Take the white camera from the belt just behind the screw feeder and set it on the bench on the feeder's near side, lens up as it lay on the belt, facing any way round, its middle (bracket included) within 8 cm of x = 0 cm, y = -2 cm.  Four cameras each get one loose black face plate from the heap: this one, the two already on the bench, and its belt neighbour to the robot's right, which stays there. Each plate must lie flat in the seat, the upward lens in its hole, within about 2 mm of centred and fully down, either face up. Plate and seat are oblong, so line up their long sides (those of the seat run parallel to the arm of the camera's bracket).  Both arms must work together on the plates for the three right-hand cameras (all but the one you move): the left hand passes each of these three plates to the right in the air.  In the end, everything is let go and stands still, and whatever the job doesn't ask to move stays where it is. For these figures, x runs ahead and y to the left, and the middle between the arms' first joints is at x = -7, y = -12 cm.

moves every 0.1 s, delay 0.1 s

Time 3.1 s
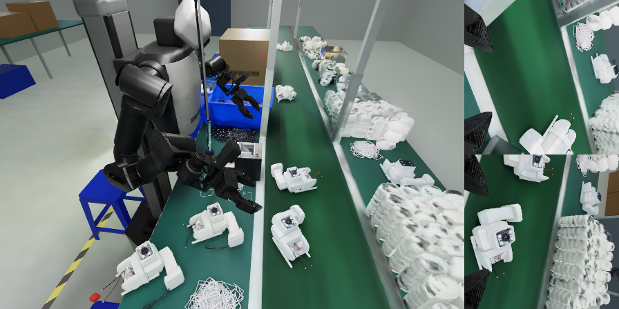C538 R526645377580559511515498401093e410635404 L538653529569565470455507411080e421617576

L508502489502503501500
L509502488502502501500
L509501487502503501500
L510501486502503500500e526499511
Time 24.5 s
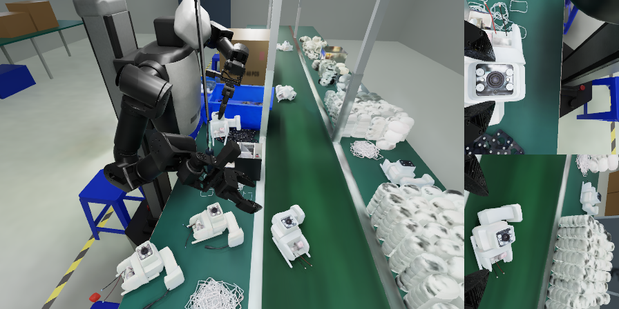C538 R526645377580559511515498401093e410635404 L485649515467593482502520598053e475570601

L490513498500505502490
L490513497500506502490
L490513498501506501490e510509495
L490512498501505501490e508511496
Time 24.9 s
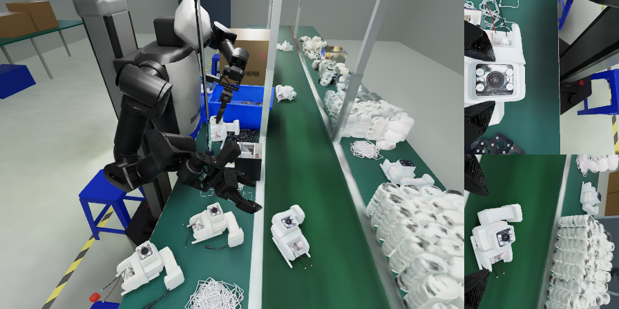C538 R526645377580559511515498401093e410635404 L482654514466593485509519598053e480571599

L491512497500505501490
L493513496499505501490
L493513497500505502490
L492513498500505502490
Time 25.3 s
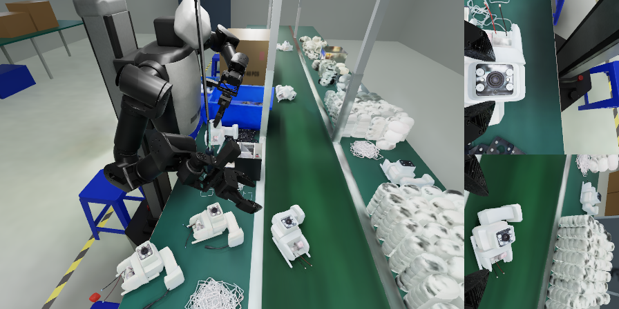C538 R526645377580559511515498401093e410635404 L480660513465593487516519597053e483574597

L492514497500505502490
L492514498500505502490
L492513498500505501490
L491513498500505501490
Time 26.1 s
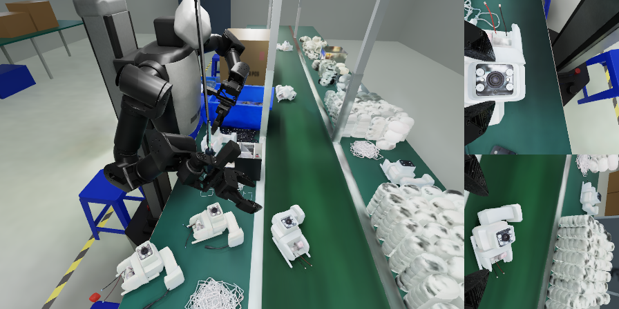C538 R526645377580559511515498401093e410635404 L477670511463592491526520594053e491578592

L494511499500502502490
L494510499500502502490
L495509500
L495508499500502501490
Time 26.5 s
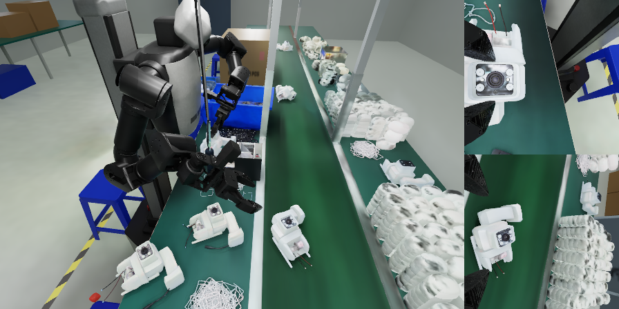C538 R526645377580559511515498401093e410635404 L476674510462592493529520594053e493580590

L496508499
L495507499500502501490
L495506500
L495505500e500508498
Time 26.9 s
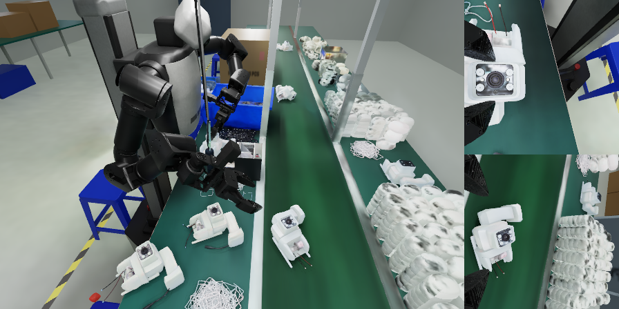C538 R526645377580559511515498401093e410635404 L476677510462592493531520593053e495582589

L496503500e499507499
L497503499
L498504500
L497504500
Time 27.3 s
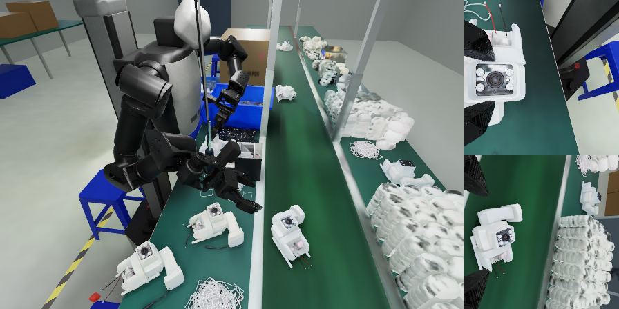C538 R526645377580559511515498401093e410635404 L476679510461592494531520593053e495583588

L497504500
L497505500
L497505500500501501490
L496505500
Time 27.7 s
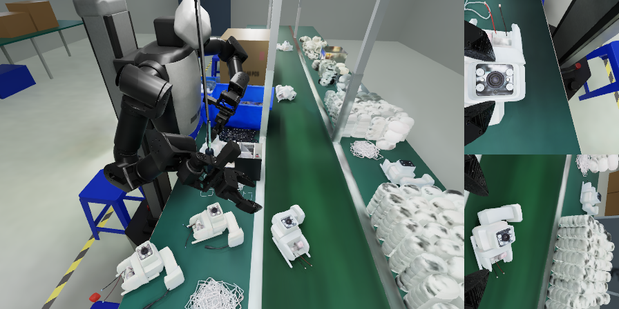C538 R526645377580559511515498401093e410635404 L476681510462592493531520593053e495584588

L496505500
L496505500
L496503500
L496501500
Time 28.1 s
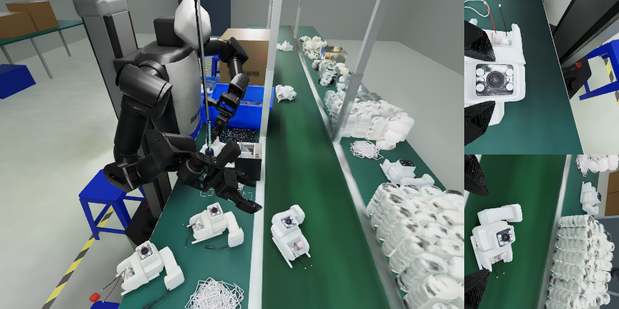C538 R526645377580559511515498401093e410635404 L476683510462592494532520593053e496585587

L497500501
L497500501
L497500500
L497500500
L498500500
L498500500
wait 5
L500500500500500500522
L500500500500500500522
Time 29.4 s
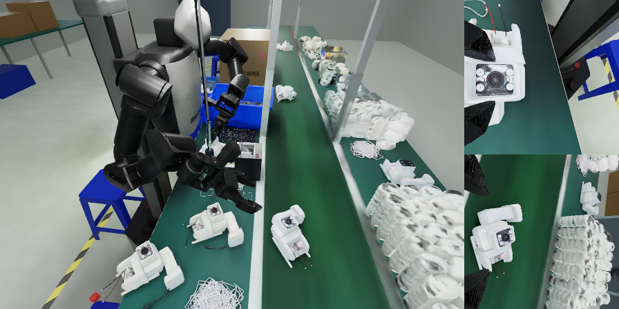C538 R526645377580559511515498401093e410635404 L475683510461592494532520593054e496585587

L500500500500500500520
L501500501500500500509
hold
hold
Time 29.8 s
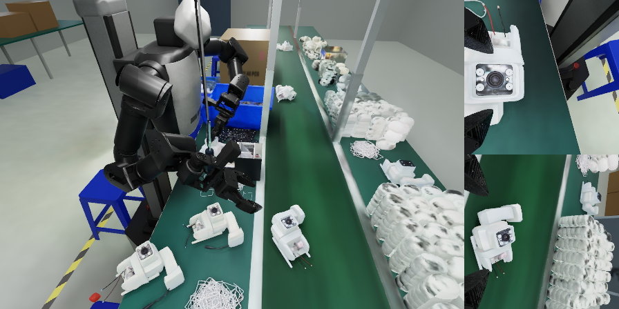C538 R526645377580559511515498401093e410635404 L474683510460592494532520593075e496585587

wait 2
L502499500
L502498500
L508490504
L513483508501500499500
L521481511503494498500
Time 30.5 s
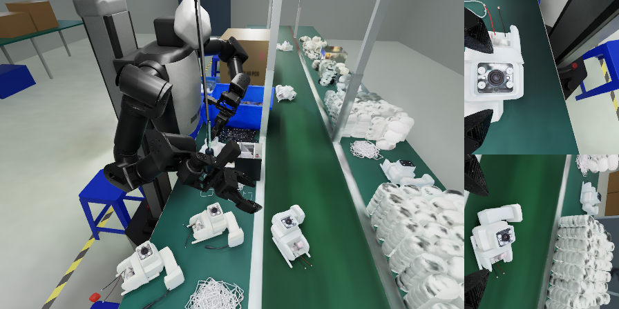C538 R526645377580559511515498401093e410635404 L476680511460591494532520593075e495584588

L523480514504490497500
L520486513505488496500
L515491509505488497500
L510494508504489498500
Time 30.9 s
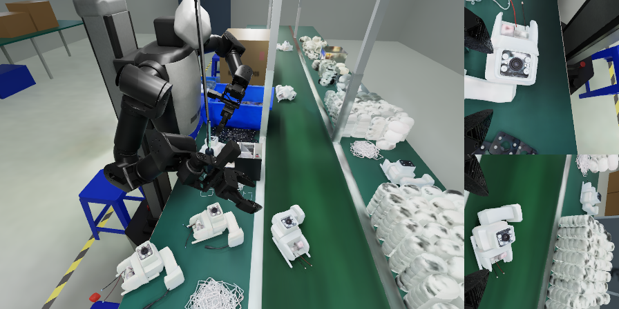C538 R526645377580559511515498401093e410635404 L484674516464593495519513597075e490579593

L511494508504489497500
L510494509505488497500
L510495508504488497500
L510495508504489497500
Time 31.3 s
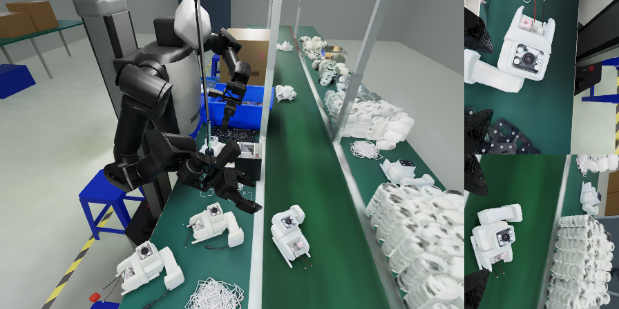C538 R526645377580559511515498401093e410635404 L488672520468595495502506600075e485577596

L511495509504489497500
L511496508504489497500
L511497509504488497500
L510497509503488497500
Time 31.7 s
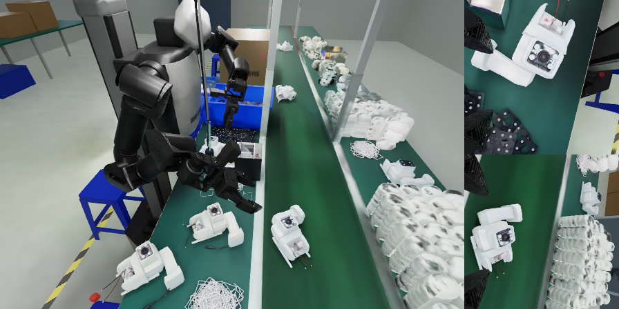C538 R526645377580559511515498401093e410635404 L492671524473596496485500599075e480575599

L510496509503488497500
L511497509503488497500
L511498509503489497500
L511498509503489497500
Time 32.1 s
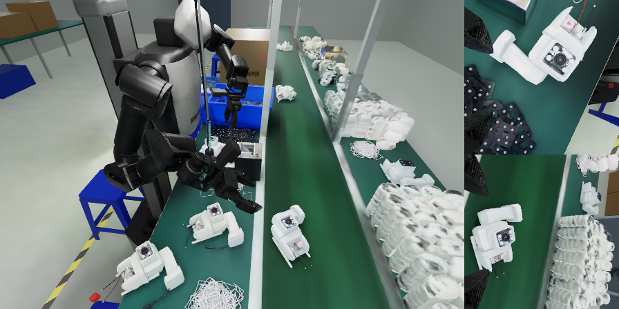C538 R526645377580559511515498401093e410635404 L496670528477597496468496595075e475573601

L511499509503488497500
L511499509503488497500
L510500509503489497500
L510501509502489497500
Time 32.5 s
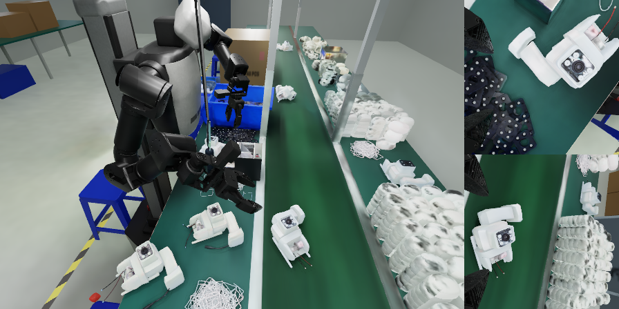C538 R526645377580559511515498401093e410635404 L501670532482598497451493587075e472572602

L510502509502488497500
L510502510503488498500
L504501505501494499500
L504503504501493499500
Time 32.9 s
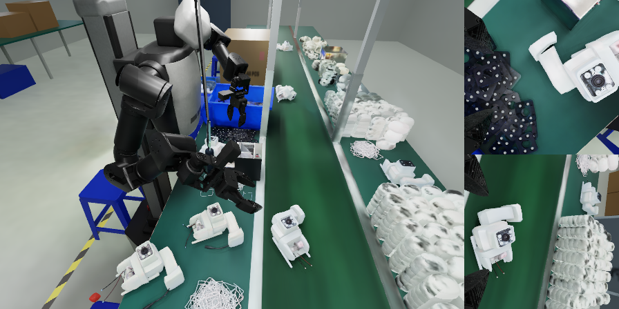C538 R526645377580559511515498401093e410635404 L505671535487599498438493578075e470572602

L507504507502489498500
L508505508502488498500
L503503504501494499500
L503505504501494499500
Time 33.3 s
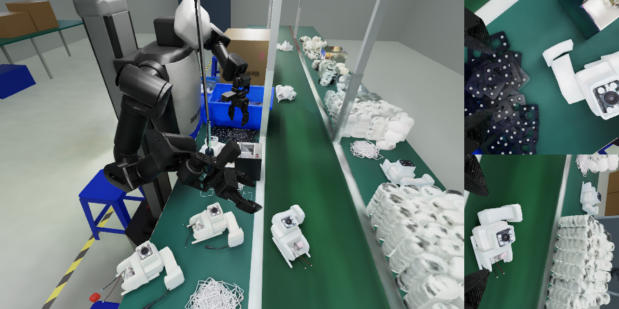C538 R526645377580559511515498401093e410635404 L509672538490599498427494569075e469572602

L505507506501491498500
L505507506501491498500
L503506504501492499500
L502506503500493499500
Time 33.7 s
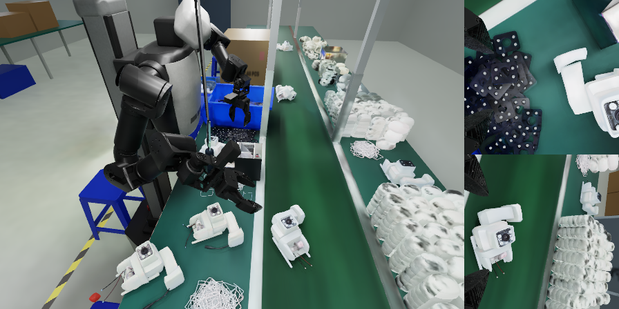C538 R526645377580559511515498401093e410635404 L512674541493600499419495559075e469572602

L502507502500494499500
L501507502501494500500
L501507501501495500500
L501506501500495499500
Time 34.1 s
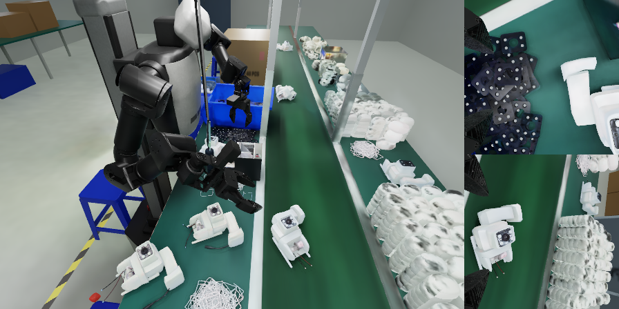C538 R526645377580559511515498401093e410635404 L513677542495600499414496551075e470573602

L501506502500495499500
L500504501500497500500
L499504500500497500500
L499505500501496499500
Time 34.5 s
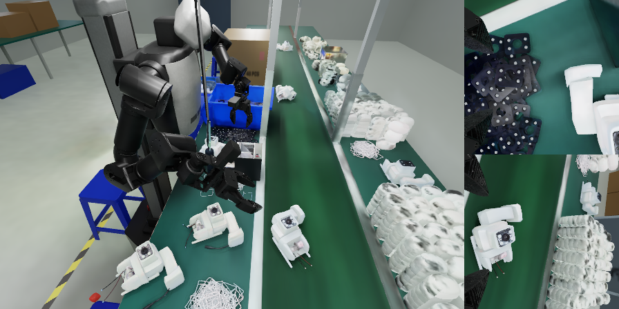C538 R526645377580559511515498401093e410635404 L514679542497600499411498545075e471573602

L498506499501497500500
L498505498500497500500
L499505500500496500500
L499506500500497500500
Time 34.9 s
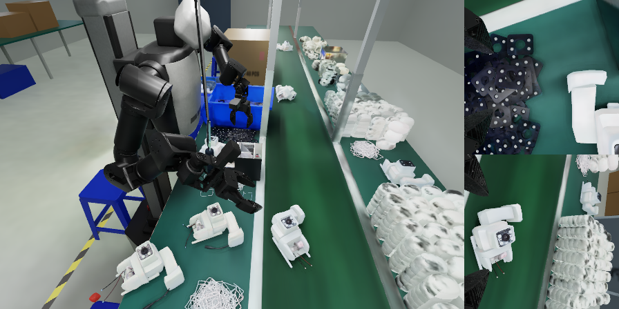C538 R526645377580559511515498401093e410635404 L515680543498600500408499540075e473574601

L499506499500497499500
L499506500500496499500
L498505499500496500500
L498504499
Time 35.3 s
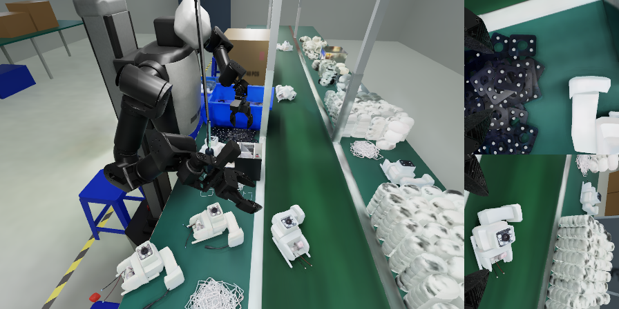C538 R526645377580559511515498401093e410635404 L515683543500600500406500535075e474575601

L499502499
L498501500
hold
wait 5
L501506499503502501478
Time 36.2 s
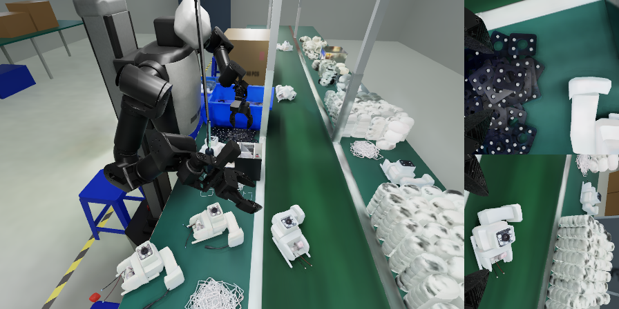C538 R526645377580559511515498401093e410635404 L515683543500600500406500534075e475576600

L501512498507505501478
L502514497507507501483
L500513497506506502494
L501512499506505502500
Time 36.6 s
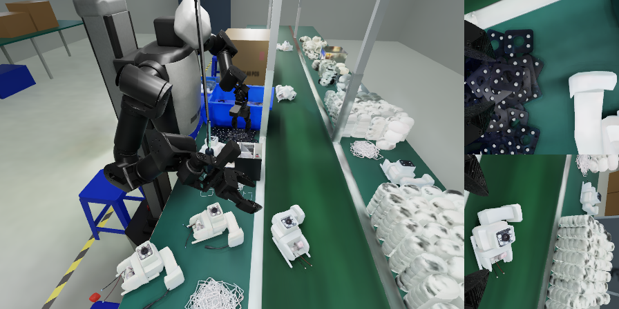C538 R526645377580559511515498401093e410635404 L515687542499600508408496540054e482579597

L501511498506505501500
L501510499505504501500
L500506498503502501500
L502505499503502501500
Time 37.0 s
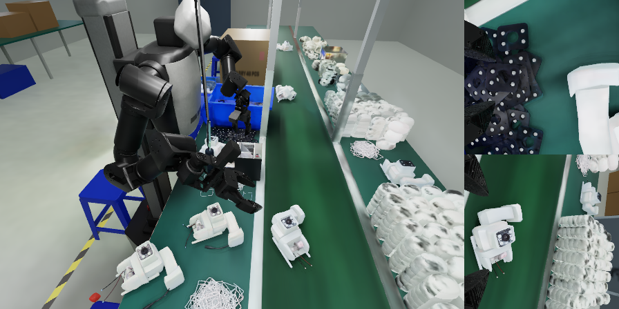C538 R526645377580559511515498401093e410635404 L515691542498599515411491545054e488583593

L502506499503503501500
L502507499503503501500
L502506499503503501500
L502505499503502500500
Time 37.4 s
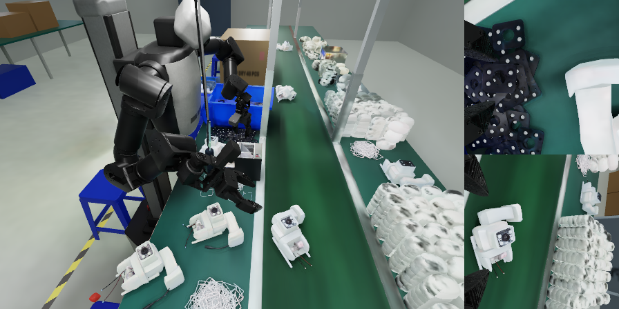C538 R526645377580559511515498401093e410635404 L515694542496598520413487547054e492584590

L502505499503502500500
L502505499503502501500
L502503500
L502503500
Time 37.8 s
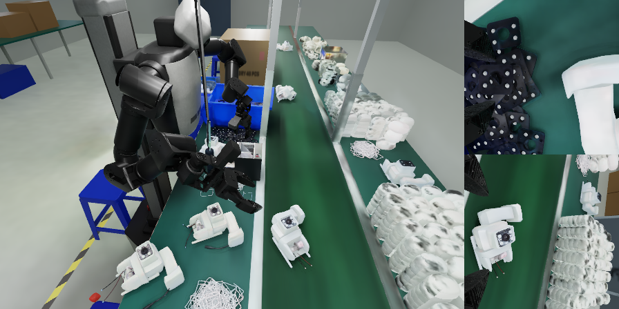C538 R526645377580559511515498401093e410635404 L516696541496597524414484549054e495586587

L501504501
L501505501
L501505501
L501505501
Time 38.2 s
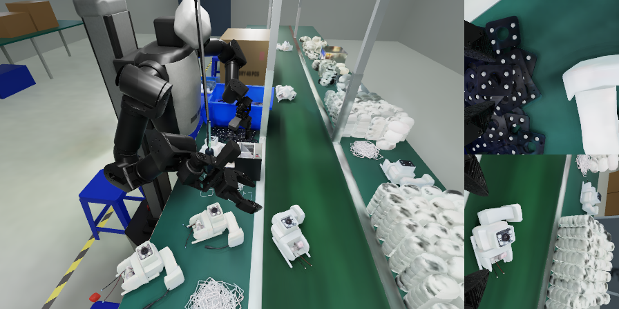C538 R526645377580559511515498401093e410635404 L516697542496597524414484549054e495587587

L501505501
L501504500
L501502499
hold
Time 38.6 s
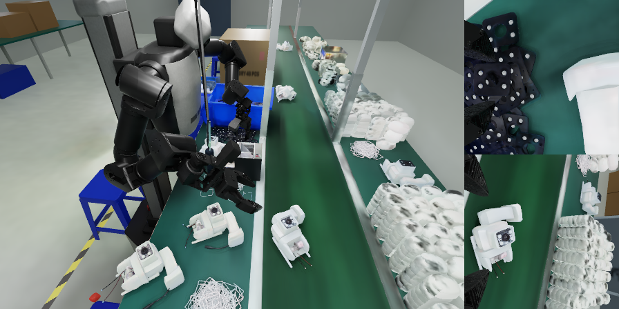C538 R526645377580559511515498401093e410635404 L515699542496597524414484549054e495587586

hold
L502500499
hold
hold
hold
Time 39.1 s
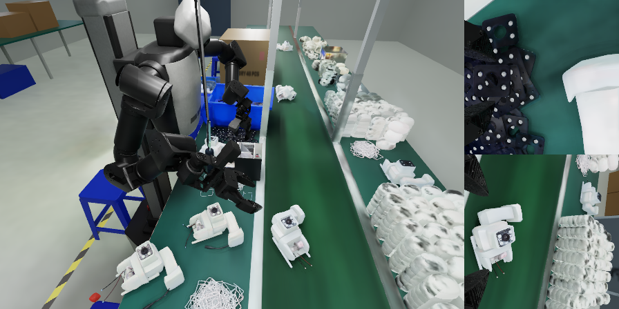C538 R526645377580559511515498401093e410635404 L516699542496597524414484549054e495587586

L500500500500501500484
L500500500500501500484
L500499501500500500488
L500499501500500500494
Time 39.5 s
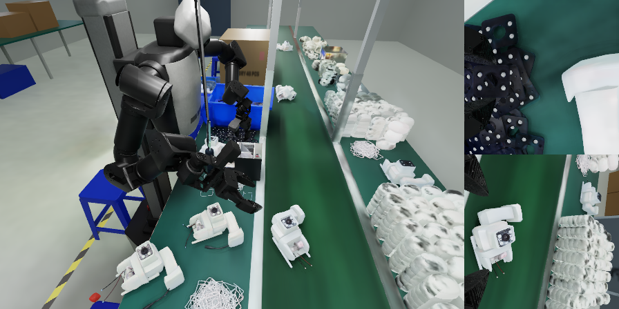C538 R526645377580559511515498401093e410635404 L516699542496597524415484550044e495587586

L501499501500500500494
L500500500500500500494
L500500500501500500504
hold
hold
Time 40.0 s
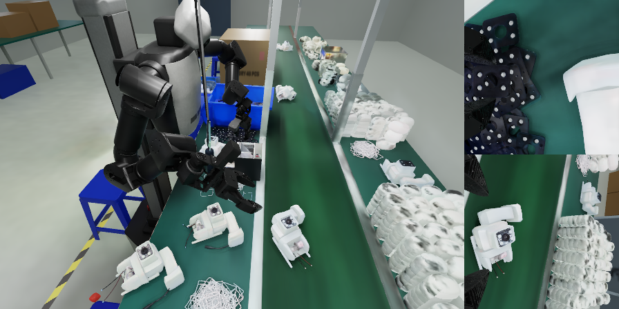C538 R526645377580559511515498401093e410635404 L516699542496597524415484549044e495587586

hold
hold
R497498504500498500472 L501494499498499499500
R495496509499496500472 L500488498497498499500
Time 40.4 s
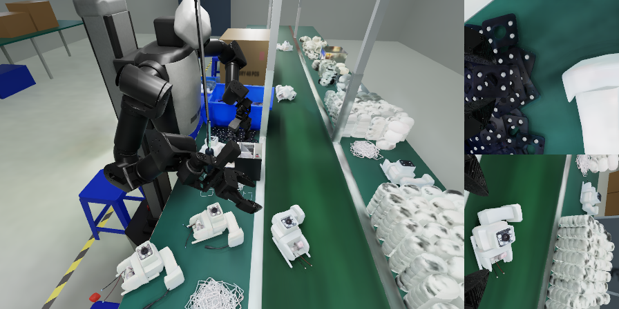C538 R526645378580559511515498401091e410635404 L516699542496597524415484549044e495587586

R494495510499496500477 L501485497497498499500
R494496510499496500491 L501486496497498500500
R495497511499494499500 L501486496495496499500
R496497512499492499500e486492491 L501485496493495499500
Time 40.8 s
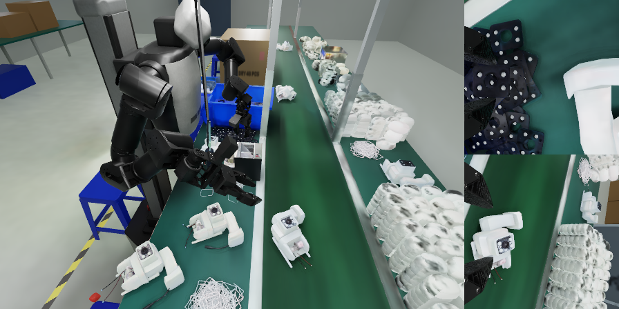C538 R524643382579559515522496402065e407634403 L516693541496598520413487547044e492584590

R496499510499492499500e486491487 L500485496492495499500
R496498508498492499500 L502484496492495498500
R497501504499496500500 L502490498496497499500
R498501506499495500500 L502490497496497499500
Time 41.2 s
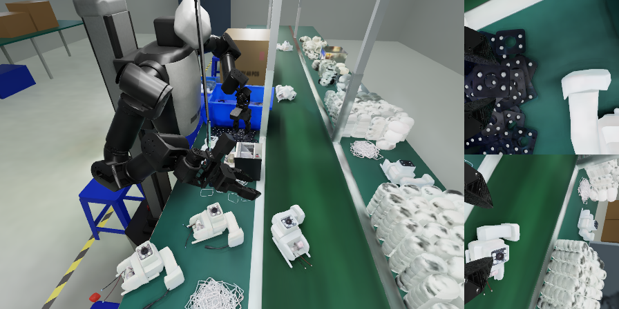C538 R523642386578558523532494405065e403631400 L516688540496599509410493543044e485581595

R498500510499492499500 L500488494493495499500
R497500511499491499500e489491488 L501485494492494499500
R496501510499491499500e488490486 L502485495492494499500
R497501504499495500500 L503490497495497499500
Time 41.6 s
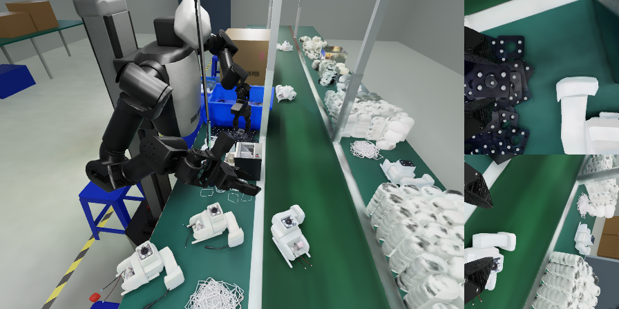C538 R523641391576556532543492410065e400630397 L515684537496600500407497537044e481578598

R498502505499495500500 L502491497495497499500
R498500509499492498500 L500489493493495500500
R497500511499491498500 L502486493493494500500
R497501510499492498500e492491488 L503485493493495499500
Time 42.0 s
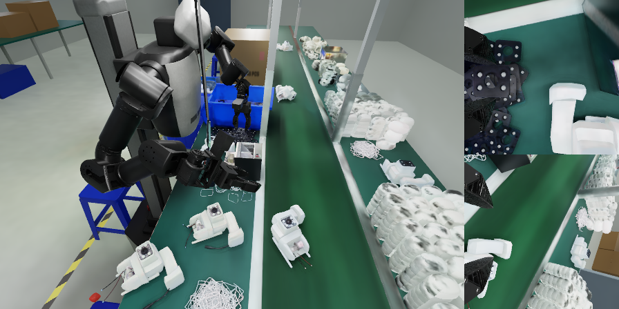C538 R522641394574555538552490415065e398627394 L515680535497599490405500531044e475575600

R498500511499492498500e492490487 L502486492492495499500
R497502510499492499500 L501487492492494500500
R498501512500491498500 L502487492492494500500
R498501512500491497500 L502487492492495500500
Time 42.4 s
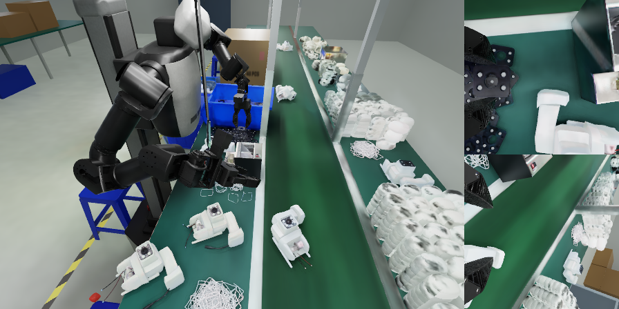C538 R521640399571553547561486422065e396625391 L515675531498598479403503523044e470572602

R498501512499491497500 L502487492492495501500
R497501512500491498500e498495491 L502488491492495501500
R498501513500492498500 L504488491493495500500
R498501512499492497500 L502489491493495501500
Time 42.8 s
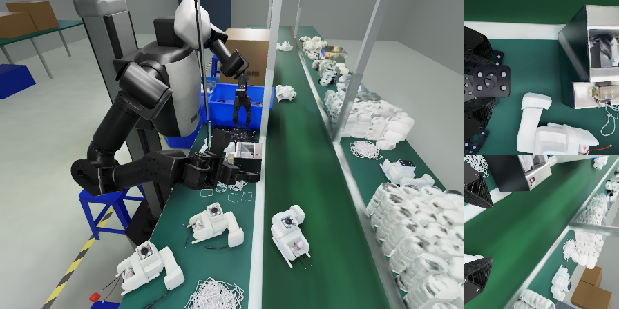C538 R521640404567550555570483431065e396624388 L515670527498594467401503516044e466570603

R498501508500495498500 L502493495496497500500
R498502507500495499500 L502493496496496500500
R498500511500492497500 L501491491493495501500
R499500513500491496500 L502489490492495502500
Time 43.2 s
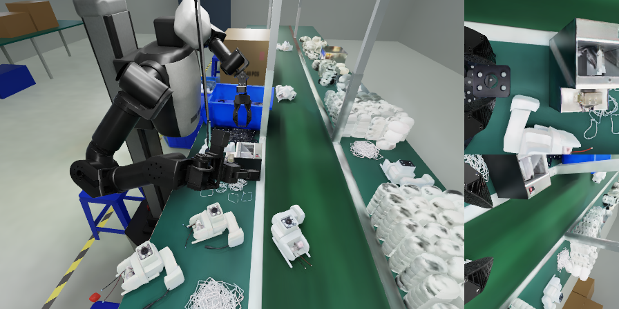C538 R520640408563548561576479438065e397623387 L515666524499591459401503510044e463569604

R500500512500492496500 L502490491492495502500
R500500508500495498500 L502494495496497500500
R500500508501495498500 L501494495496497501500
R499499511501493496500 L500492490493496502500
